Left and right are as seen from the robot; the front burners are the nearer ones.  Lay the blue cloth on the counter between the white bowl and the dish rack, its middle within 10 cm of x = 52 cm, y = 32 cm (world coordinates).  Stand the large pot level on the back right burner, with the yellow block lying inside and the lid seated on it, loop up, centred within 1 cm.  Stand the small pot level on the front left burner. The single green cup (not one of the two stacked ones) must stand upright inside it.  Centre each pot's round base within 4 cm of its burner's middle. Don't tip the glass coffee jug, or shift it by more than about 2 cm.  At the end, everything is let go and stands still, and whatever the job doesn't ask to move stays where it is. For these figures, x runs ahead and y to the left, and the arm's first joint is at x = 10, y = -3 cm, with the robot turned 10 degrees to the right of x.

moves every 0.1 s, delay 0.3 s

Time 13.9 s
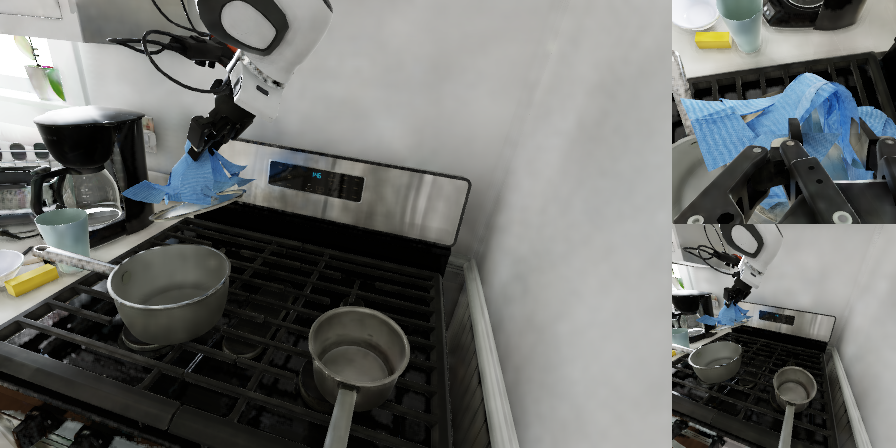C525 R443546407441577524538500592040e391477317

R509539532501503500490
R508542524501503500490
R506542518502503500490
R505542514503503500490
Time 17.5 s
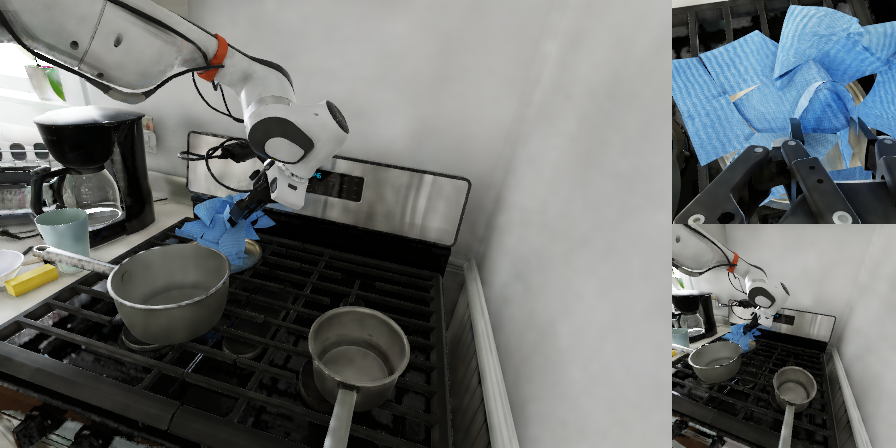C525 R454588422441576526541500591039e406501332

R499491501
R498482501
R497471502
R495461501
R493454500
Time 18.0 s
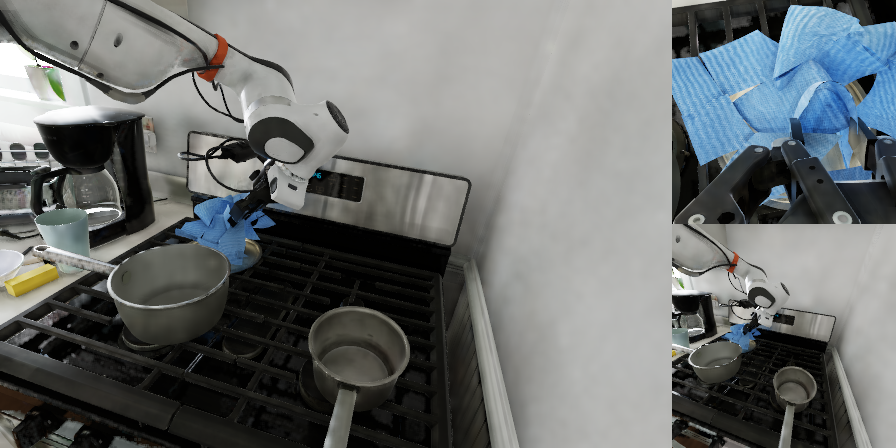C525 R454588422441576526541500591038e405501332

R492449497
R492451494497500502464
R491455492496500503465
R492466490495500503465
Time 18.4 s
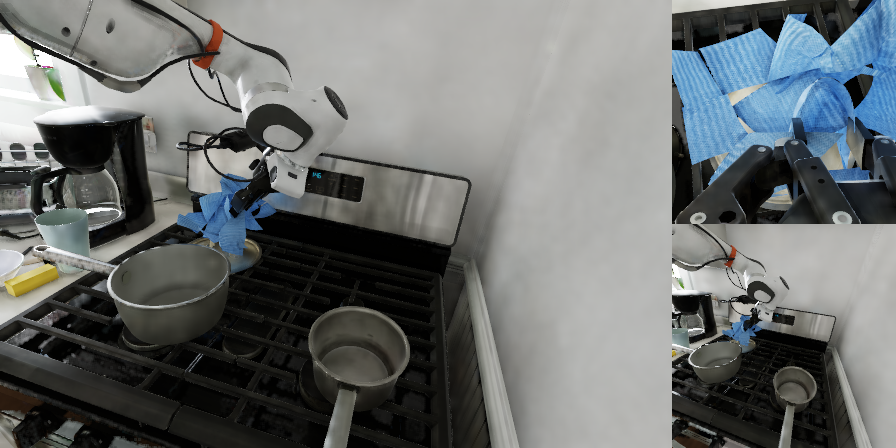C525 R454582425443577528540496591035e404499331

R493476490495500503490
R494484489495500503490
R494487489495500503490
R494487489495500503490
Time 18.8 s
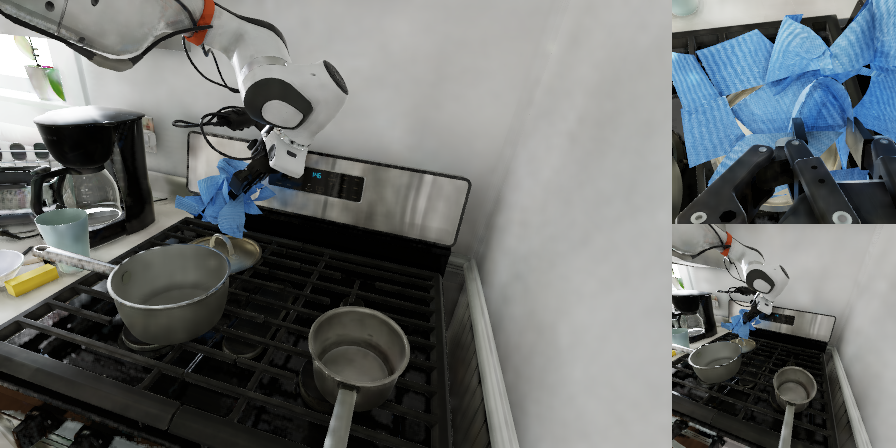C525 R454572426443577529540495591035e403496330

R494487489495500503490
R496488490496500502490
R499491491497500501490
R500495493
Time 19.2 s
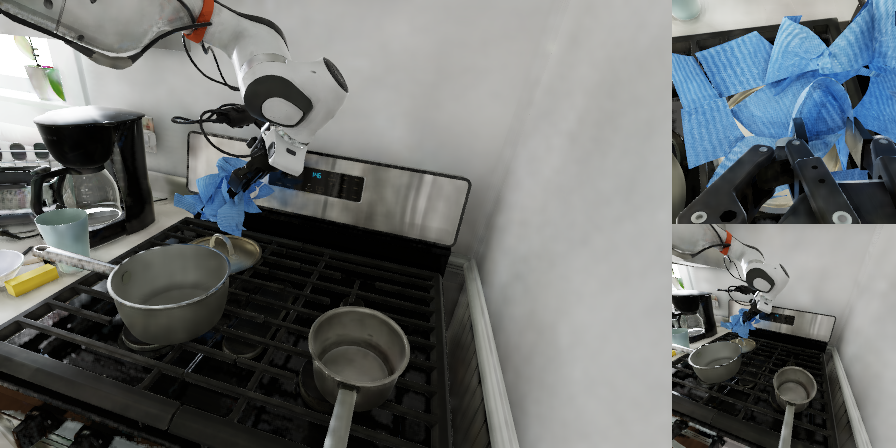C525 R453571425442576529541497591034e403496330

R501499496
R500501498
R500502500500500500469
R500502501500500500470
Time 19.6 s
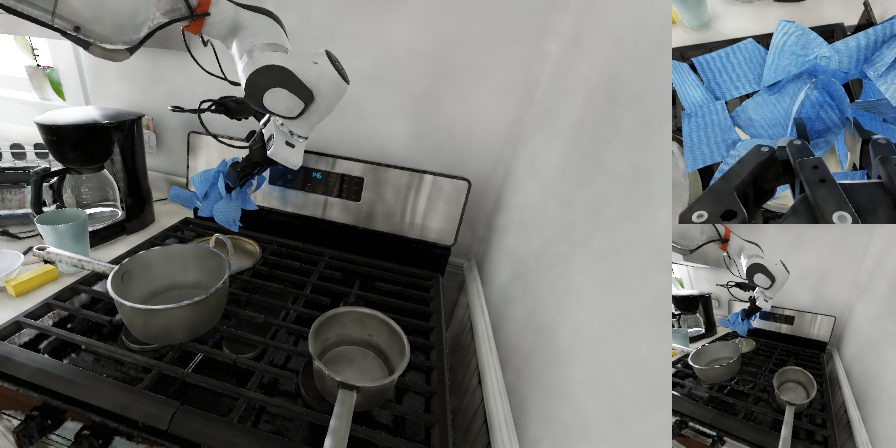C525 R452568423441576526541500591032e403495329

R500502501500500500470
R500502501
R500502501
R500502501
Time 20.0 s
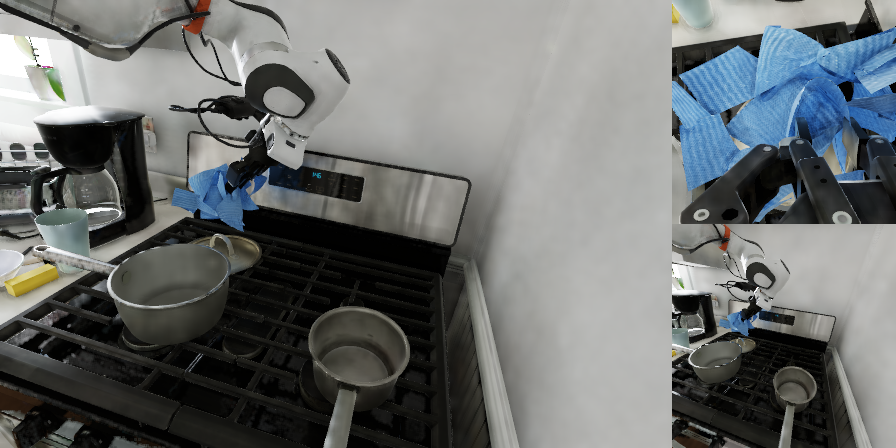C525 R452568423441576526541500591029e403495329

R500502501
R500502501
R500502501
hold
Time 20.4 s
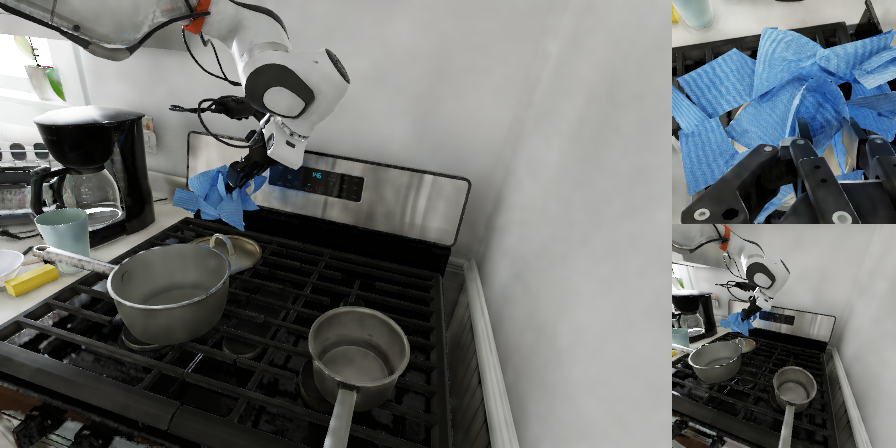C525 R452568423441576526541500591029e403495329

hold
hold
hold
hold
hold
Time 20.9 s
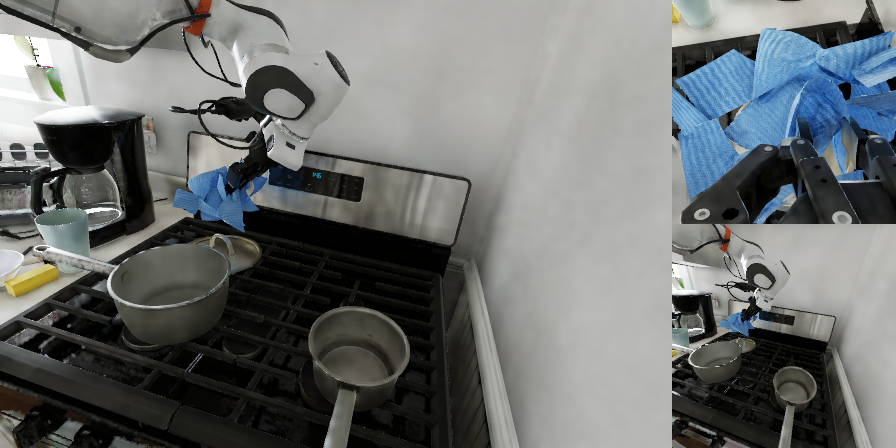C525 R452569423441576526541500591028e402494329

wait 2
R490497494500499500490
R479494488
R460489477501498501490
R445484466501497502490
R434480457502496502490
R428478451503496502490
R424480449503496501490
R421483448503496501490
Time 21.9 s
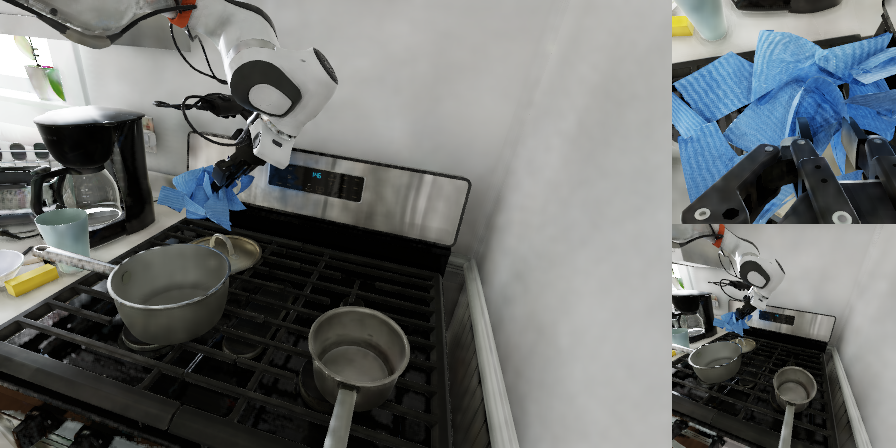C525 R443567420438575524539502592028e398488326

R418486451503495501490
R417488454504495501490
R416491459504496501490
R416493462504496501490
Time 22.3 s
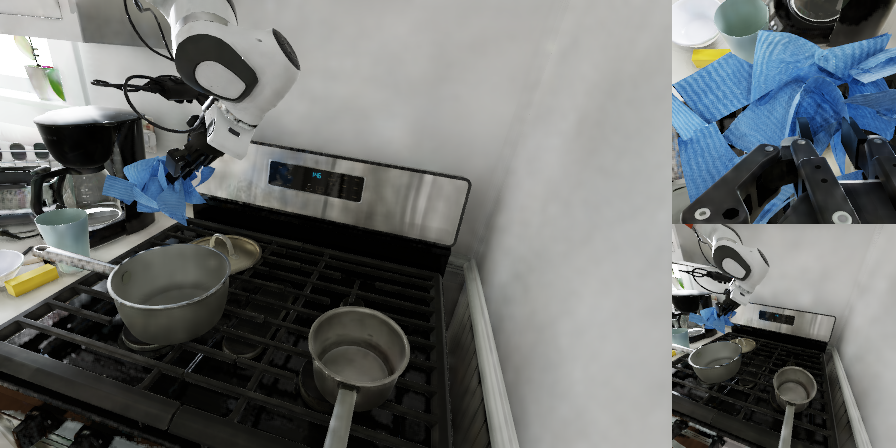C525 R424561409435572522536503593028e386474316

R415495467504497501490
R415496472505497501490
R415497477505498501490
R416499481505498502490
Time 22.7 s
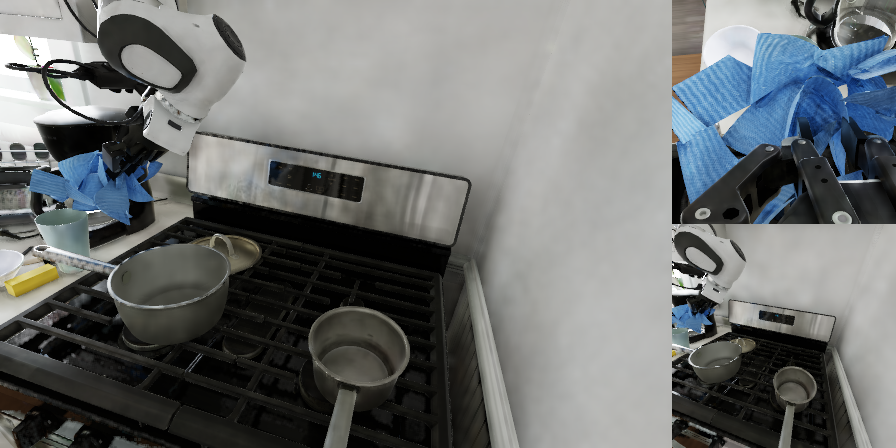C525 R402558399431570519530504595027e373466304

R416501484504498502490
R417503487504499502490
R418504490503499501490
R419505492503500501490
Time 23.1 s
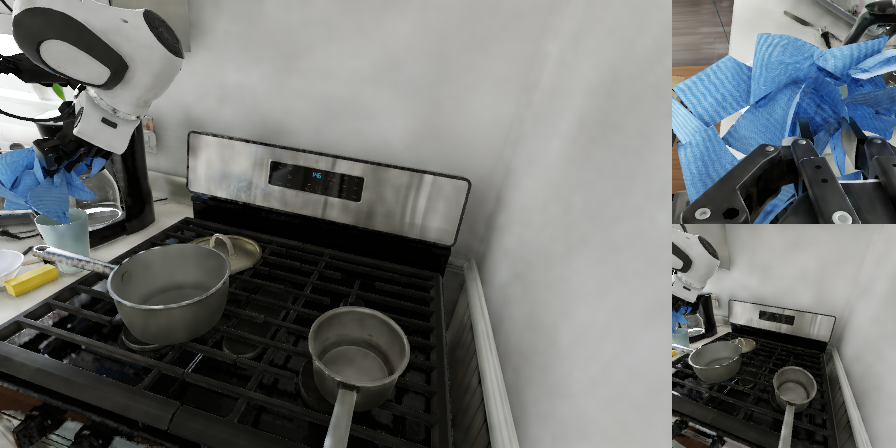C525 R377557394428568517525503597027e363462293

R420505493502500501490
R421507493502500502490
R424513497502500502490
R427519501
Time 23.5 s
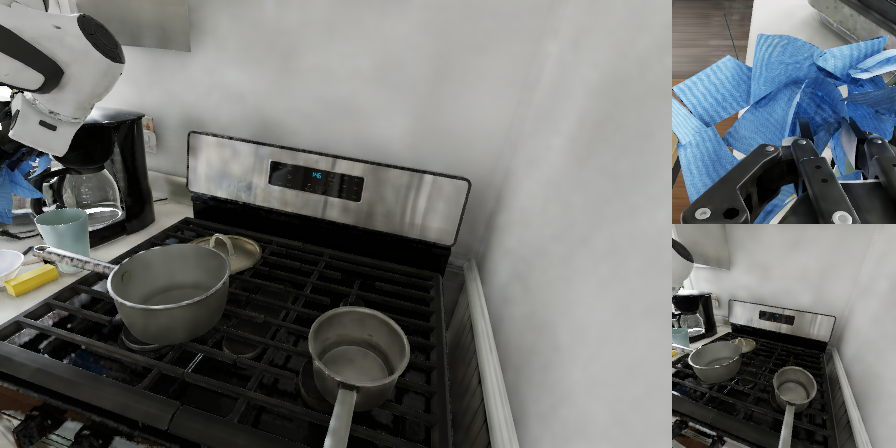C525 R353559392426565515521502598027e356461287

R433530507
R438537511
R444546517
R449553522
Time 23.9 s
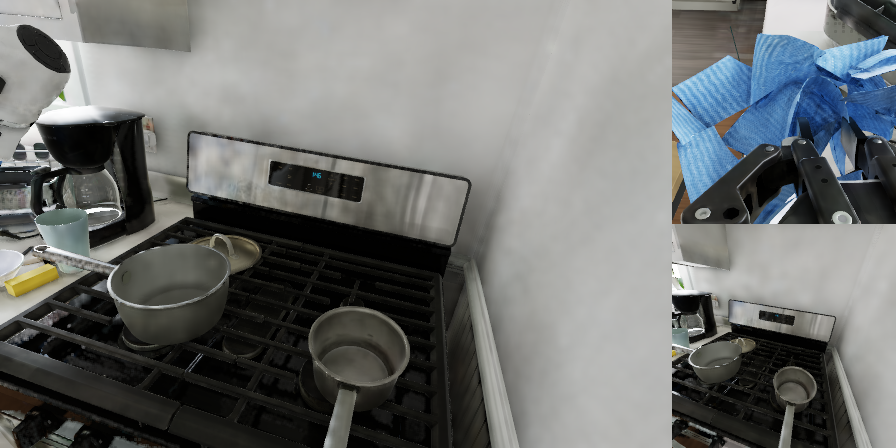C525 R329563393424563514518501598027e352461285

R452557526
R452558529
R455556531
R457554531
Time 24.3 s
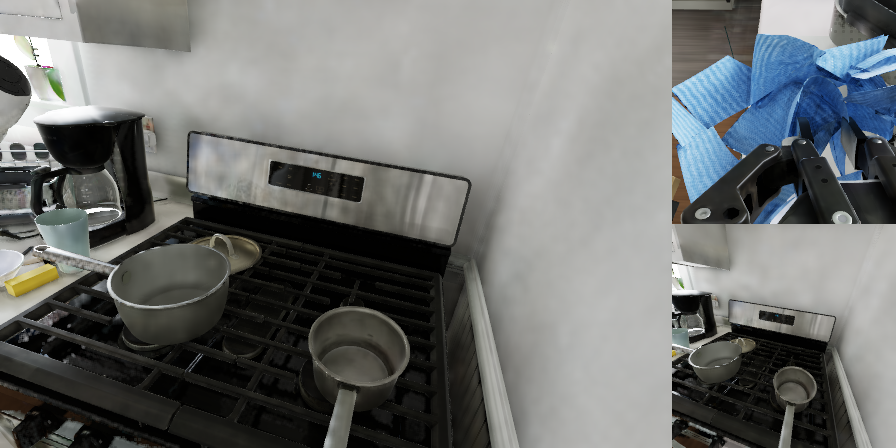C525 R312575397425564515520501598027e351462292

R466547527
R474541523
R482531518
R488524515503500501490
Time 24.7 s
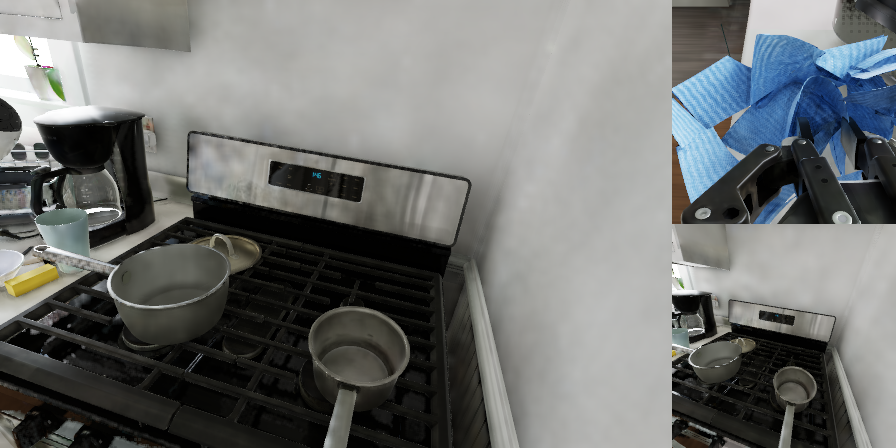C525 R299591403425564514520502598027e353465310

R491516511503500501490
R493511509503500500490
R495506506503500500540
R497504504503500499540
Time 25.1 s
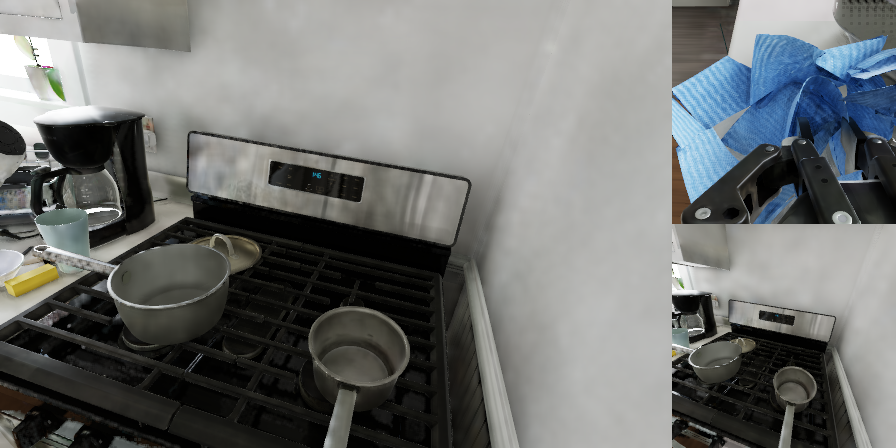C525 R293601407424563513520503598027e354470322

R498504503503501499540
R499504502503501499540
R498502502502501499540
R498501502502500499536
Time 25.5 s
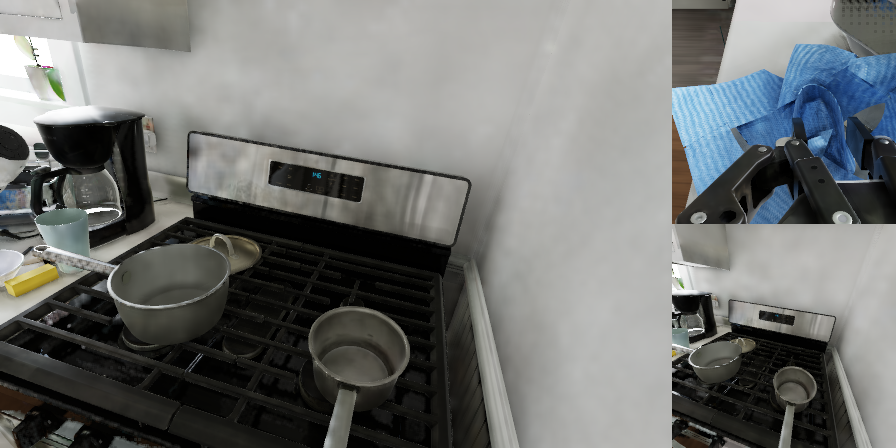C525 R292603408423563514519502598039e355472325

R498500501502500499527
R499499501502500500519
R500500501501500500510
hold
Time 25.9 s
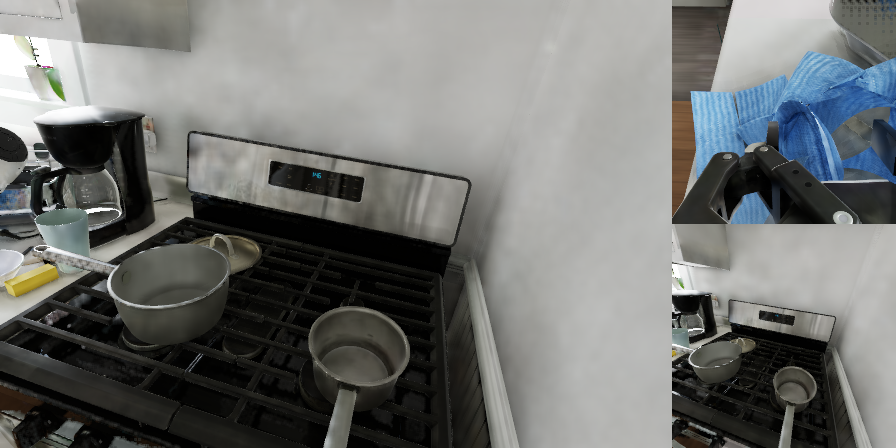C525 R292603408424563514520501598073e355472326

hold
hold
hold
hold
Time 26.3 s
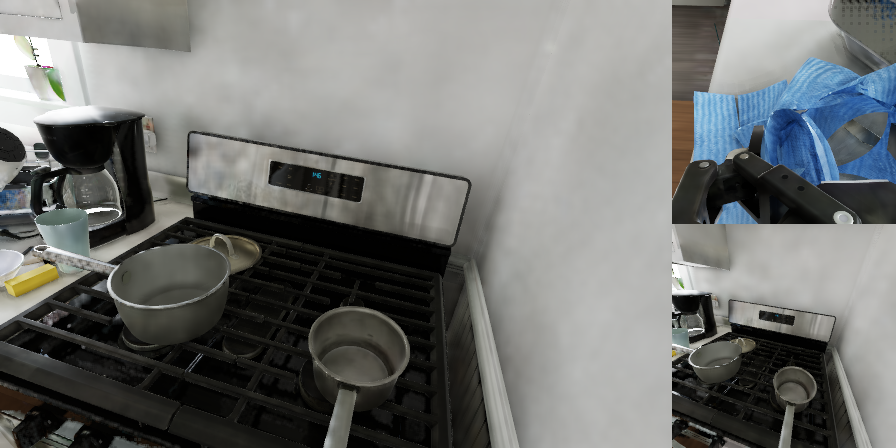C525 R292603409424563515520500598088e355472326

hold
hold
hold
R509492498
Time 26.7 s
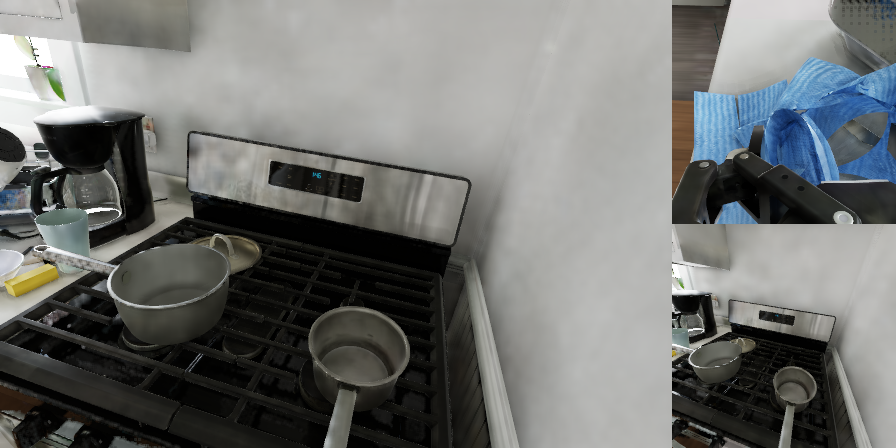C525 R292603409424563515520500598088e355472326

R518485496
R533472493
R545460487
R552452482
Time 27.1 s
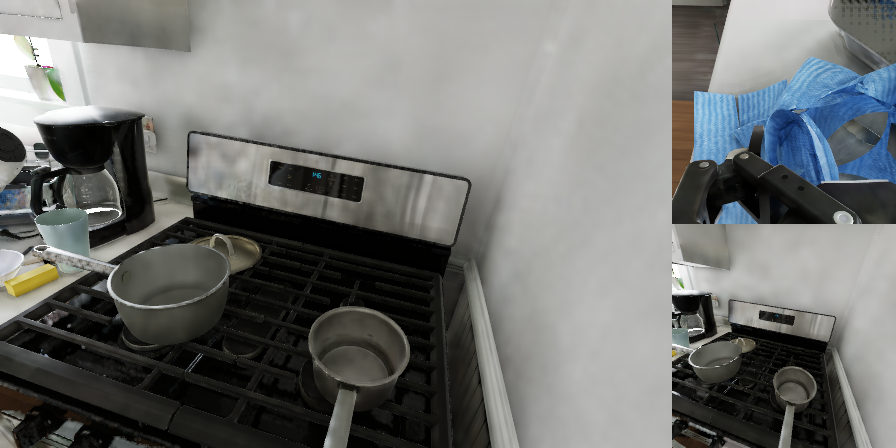C525 R292603409424563516520500598088e355472325

R553448477
R543455476497500500500
R532464476496500500500
R517477478496500499500
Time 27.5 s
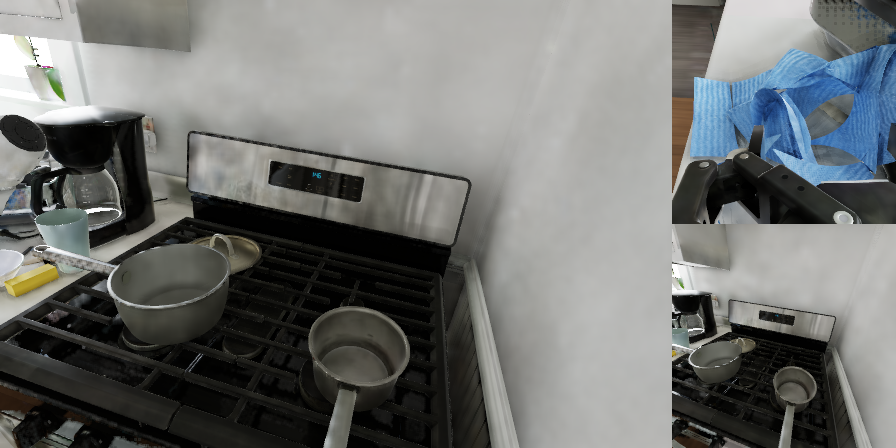C525 R305595410424562517520497598088e357469319

R507487480496499499500
R501493483496499500500
R500496485496499500500
R500496486496500500500
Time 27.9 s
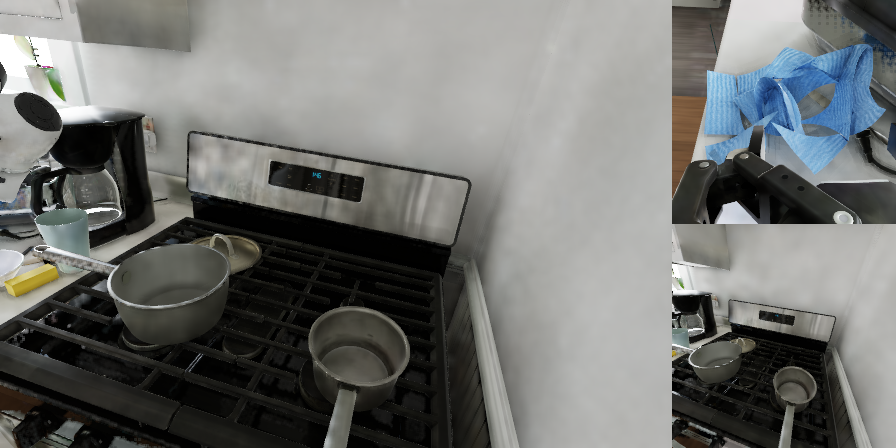C525 R315586408424562518520496598088e357465309

R501496487496500500500
R501495489497500500500
R501495493
R501496496
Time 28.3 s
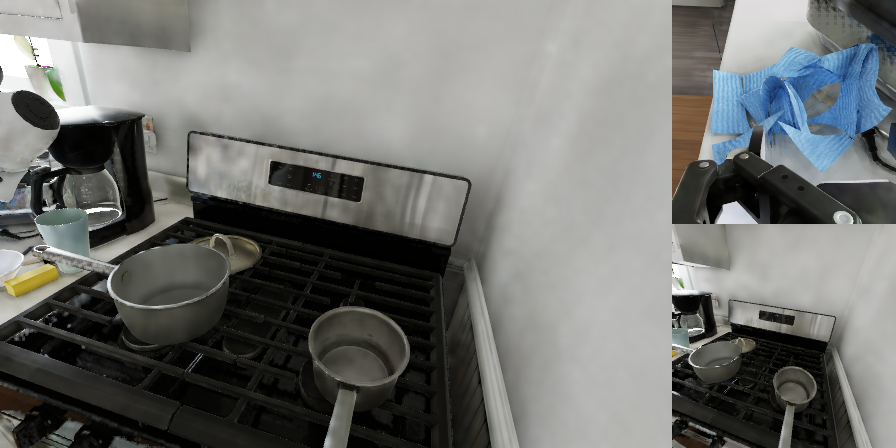C525 R314586406424563517520498598088e356464307

R501498499
hold
R501502501
R500502501
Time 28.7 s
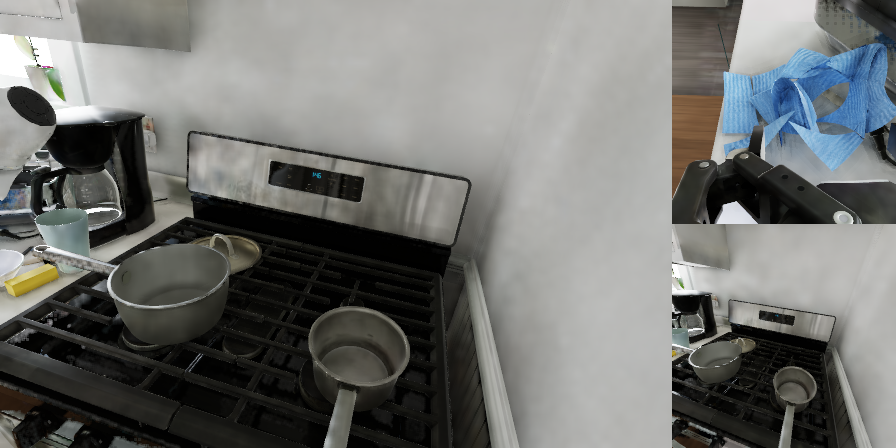C525 R315584404424563516520500598088e356464305

R500502502
R500502502
R499501502
R499501502
R499501502
R499501502
R512498499499498497460
R525494497498497494460
R546486494497496488460
R560477492497496485466
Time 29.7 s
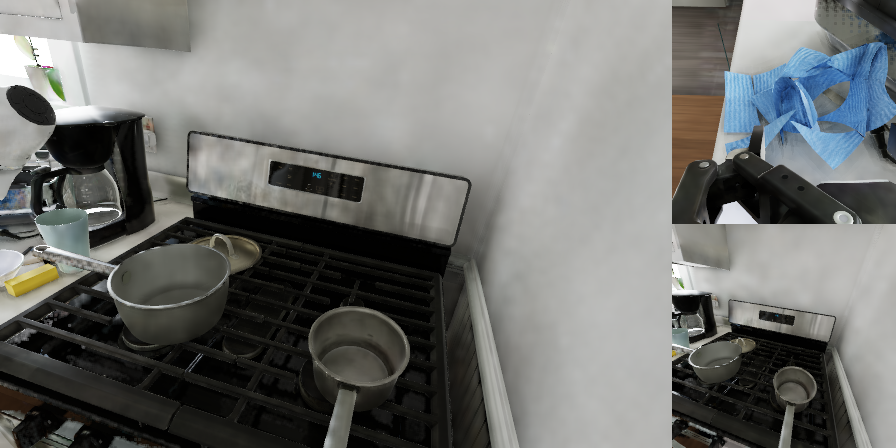C525 R315584403424564515520500598086e356463304

R570472490497496482475
R573470488497495481484
R575474488497495479493
R575479489496494478500
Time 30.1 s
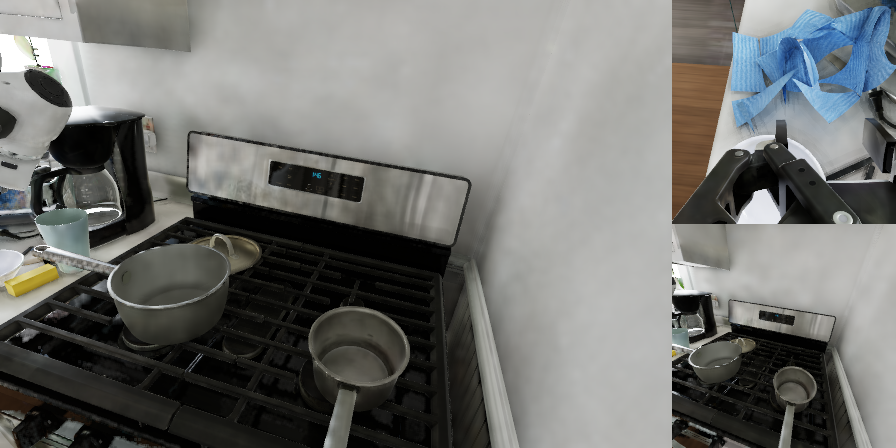C525 R329583401432573509514501599053e357463302

R575485492496493477500
R574489495495492476500
R575494498495492475500
R575496500495491474500
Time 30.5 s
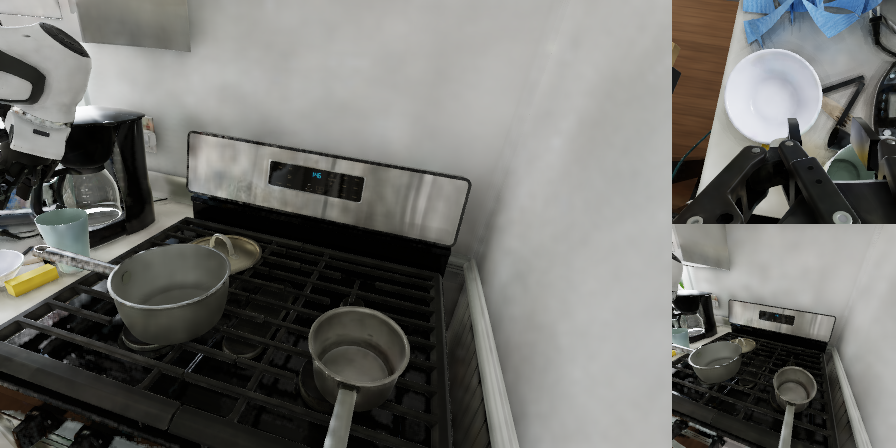C525 R353577397450586502508503600042e356462296

R575499502494491474500
R575502504494491475500
R575503506495491475500
R576504508495491475500
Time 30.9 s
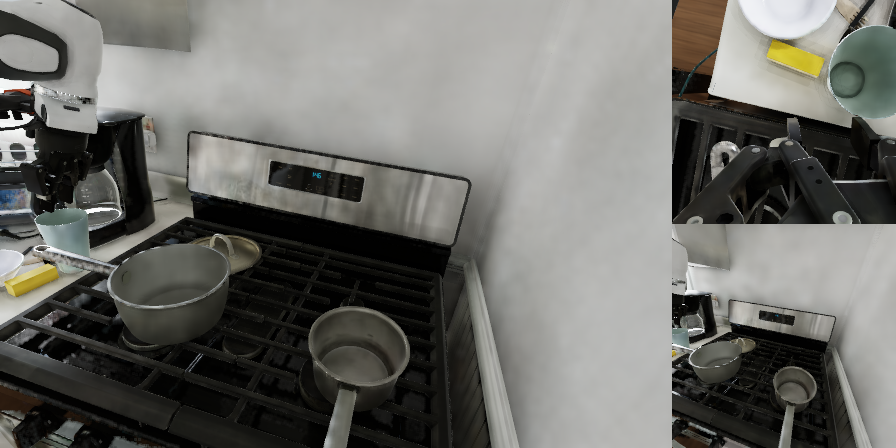C525 R378576394476597493500507600042e358462295

R577505509496491475500
R576506510496490475500
R573510510498491480500
R570513510499493485500
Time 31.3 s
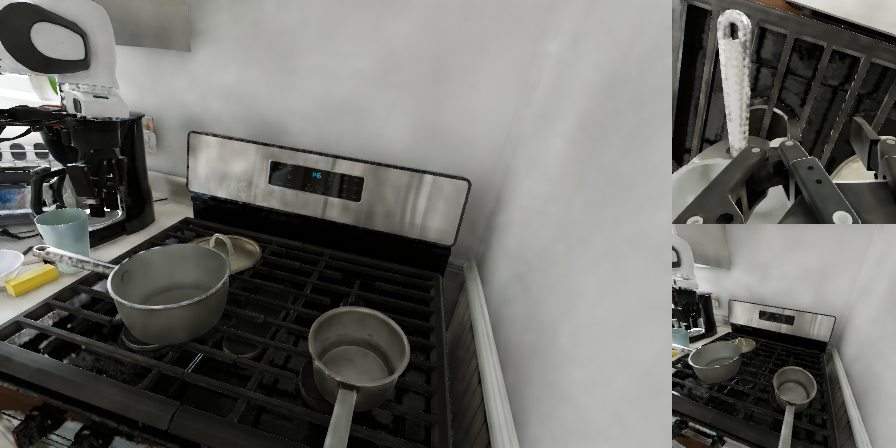C525 R403576392505599485495516599042e361462299

R556514510500495492500
R545514511501497497500
R525510513501497499500
R510505514501496500500
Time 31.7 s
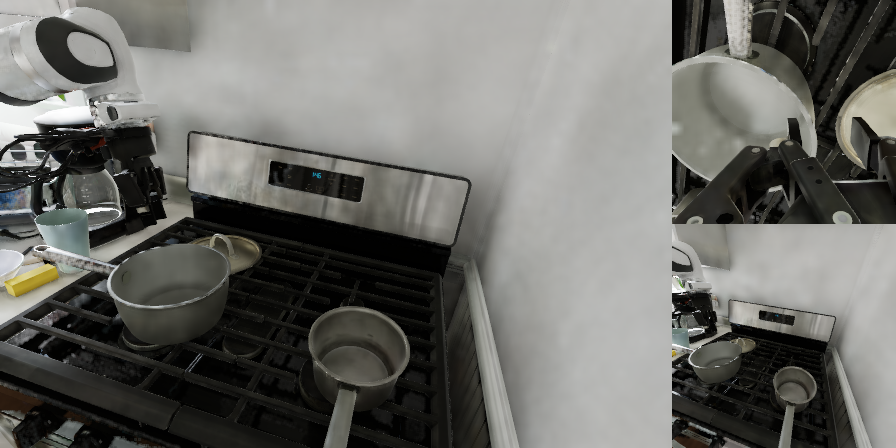C525 R426578391527594481492522597042e365464303

R500502514501495501500
R497500513502495501500
R496500512502496501500
R496501512502496501500
